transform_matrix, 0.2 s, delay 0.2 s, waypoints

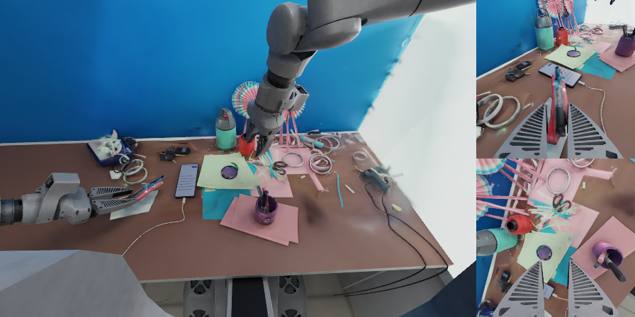R 316 -24 211, 17 16 -97, -88 -42 -22, 49. L 221 382 79, 52 -60 -61, -77 -64 -3, 37. Base. Head 0 48. Camera -114 26 627, 68 0 -74, 0 -100 0
right matrix: 0.446 -0.878 0.171 0.316 -0.892 -0.423 0.158 -0.024 -0.066 -0.223 -0.973 0.211; gripper: 0.049
left matrix: 0.375 -0.768 0.518 0.221 -0.486 -0.639 -0.596 0.382 0.790 -0.028 -0.613 0.079; gripper: 0.037
base: 0.000 0.000 0.000
head: 0.000 0.829

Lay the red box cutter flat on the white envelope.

right matrix: 0.444 -0.877 0.182 0.319 -0.894 -0.420 0.158 -0.022 -0.063 -0.233 -0.970 0.215; gripper: 0.050
left matrix: 0.476 -0.713 0.515 0.199 -0.476 -0.701 -0.531 0.431 0.740 0.008 -0.673 0.032; gripper: 0.000
